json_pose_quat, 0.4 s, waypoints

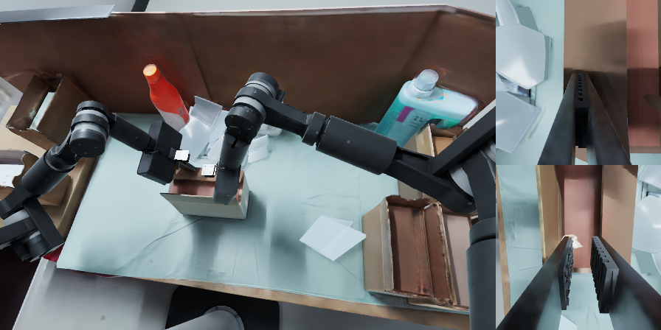R 432 -92 211, -1 29 -96, 100 -1 -1, 15. L 487 22 170, 1 -43 -90, -100 0 -1, 0. Camera 204 -241 827, 41 13 -90, 10 -99 -10
{"right": {"position": [0.432, -0.092, 0.211], "rotation": [0.108, -0.705, -0.694, -0.100], "gripper": 0.015}, "left": {"position": [0.487, 0.022, 0.170], "rotation": [0.155, 0.688, -0.691, 0.160], "gripper": 0.000}}

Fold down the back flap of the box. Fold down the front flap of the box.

{"right": {"position": [0.365, -0.073, 0.211], "rotation": [0.107, -0.704, -0.694, -0.102]}, "left": {"position": [0.475, 0.022, 0.156], "rotation": [0.155, 0.688, -0.692, 0.157]}}
